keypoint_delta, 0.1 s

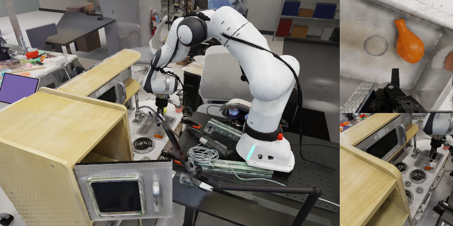R -64 804 1078, -13 97 -20, 3 -20 -98, 62. Camera 857, 0 56 83, 100 0 0

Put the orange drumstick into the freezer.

R499514508496498497508503506
